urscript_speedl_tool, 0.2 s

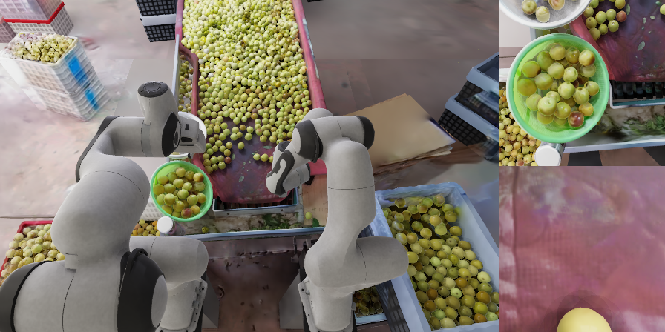R 160 1211 683, 0 100 -1, -5 1 100, 44. L -221 772 536, -1 100 3, 100 1 -2, 78. Camera 1242, 1 84 54, 100 -2 0

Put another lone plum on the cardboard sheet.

speedl(in_tool([0.005, -0.001, 0.022, 0.00, 0.00, 0.00]), a=5) # right
rq_move(103) # right
speedl(in_tool([0.000, 0.000, 0.000, 0.00, 0.00, 0.00]), a=5) # left
rq_move(0) # left
